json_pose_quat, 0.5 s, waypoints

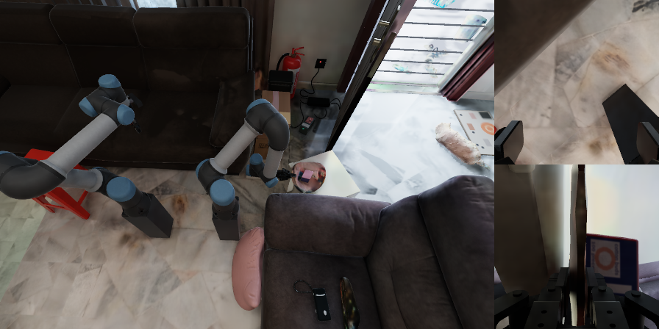R 258 -656 379, -10 -99 -3, 0 -3 100, 12. L 328 242 740, -3 0 -100, -68 -73 2, 85. Camera -481 -388 1698, 53 2 -85, 4 -100 0
{"right": {"position": [0.258, -0.656, 0.379], "rotation": [0.697, 0.715, -0.034, -0.037], "gripper": 0.012}, "left": {"position": [0.328, 0.242, 0.740], "rotation": [0.005, 0.931, -0.366, -0.015], "gripper": 0.085}}

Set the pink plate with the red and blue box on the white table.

{"right": {"position": [0.260, -0.656, 0.373], "rotation": [0.697, 0.716, -0.032, -0.034], "gripper": 0.000}, "left": {"position": [0.327, 0.242, 0.740]}}
